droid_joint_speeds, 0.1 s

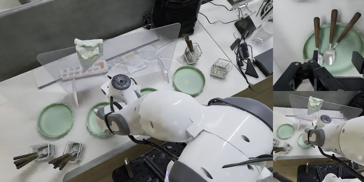R joints 17 0 3 -153 20 160 -61, 420 153 157, 7 14 -99, -87 49 1, 64. Camera 138 173 1039, 34 -17 -92, -45 -89 0

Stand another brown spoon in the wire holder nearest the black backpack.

[-0.09, 0.36, 0.23, 0.02, 2.17, 0.37, -2.04, 0.61]
